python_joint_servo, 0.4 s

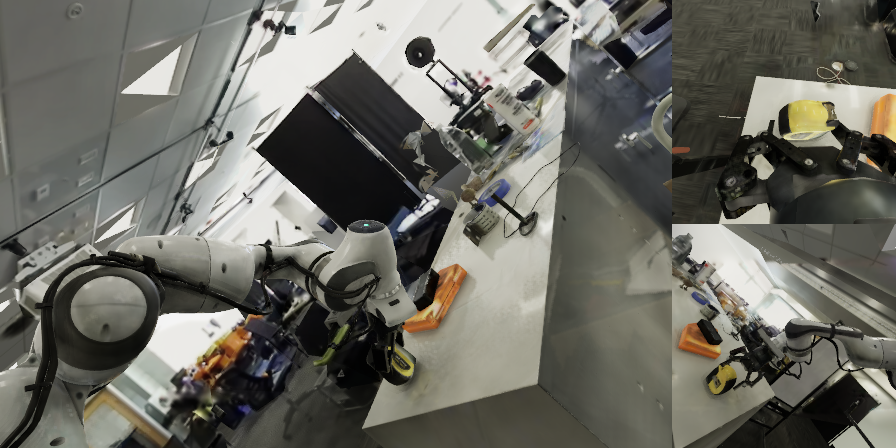R joints 6 31 9 -105 43 123 57, 570 283 49, -21 61 -77, 95 32 -1, 88. Camera 200 -521 405, 56 83 -6, 53 -41 -74
arm.servo_j([0.109, 0.539, 0.151, -1.831, 0.747, 2.139, 0.988])
arm.gripper.move(0.088)

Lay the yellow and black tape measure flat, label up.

arm.servo_j([0.123, 0.577, 0.166, -1.831, 0.767, 2.184, 0.966])
